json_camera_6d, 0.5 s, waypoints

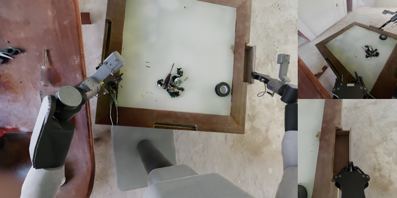R 582 -141 972, -11 -45 88, 98 10 18, 4. L -131 -111 670, 32 -47 82, 65 74 17, 51. Camera 849, 17 -5 -98
{"right": {"position": [0.582, -0.141, 0.972], "rotation": [0.167, -0.885, -0.435, 0.979, 0.099, 0.176], "gripper": 0.004}, "left": {"position": [-0.131, -0.111, 0.670], "rotation": [0.694, -0.476, -0.540, 0.646, 0.743, 0.174], "gripper": 0.051}}

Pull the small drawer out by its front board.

{"right": {"position": [0.645, -0.134, 0.982], "rotation": [0.167, -0.886, -0.433, 0.981, 0.104, 0.166], "gripper": 0.000}, "left": {"position": [-0.118, -0.110, 0.678], "rotation": [0.815, -0.428, -0.391, 0.491, 0.868, 0.075], "gripper": 0.050}}
